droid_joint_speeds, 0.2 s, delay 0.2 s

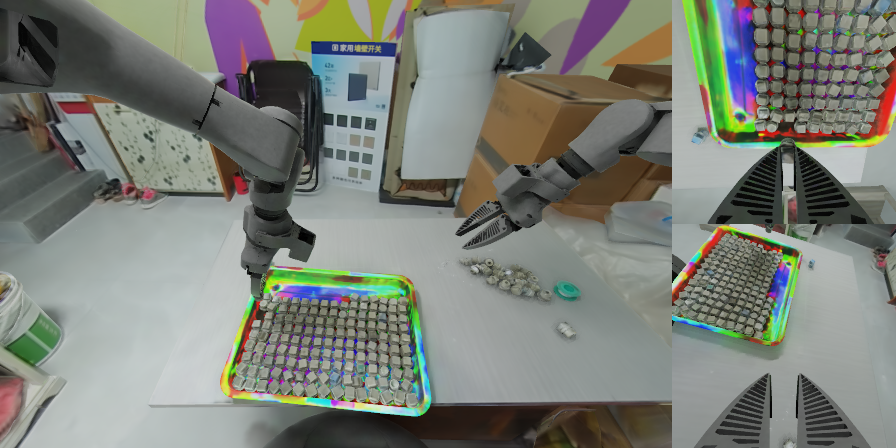R joints 60 -71 -127 -82 35 12 63, 548 -292 208, 14 49 -86, 97 11 22, 33. L joints -68 25 134 -111 -56 61 -40, 452 210 137, 2 27 -96, -100 7 -1, 16. Base. Camera 50 26 654, 78 0 -63, 0 -100 0

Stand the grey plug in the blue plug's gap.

[0.00, 0.00, 0.00, 0.00, 0.00, 0.00, 0.00, 0.71, 0.14, 0.01, 0.02, 0.05, 0.00, -0.01, 0.10, 0.91, 0.000, 0.000, 0.00]
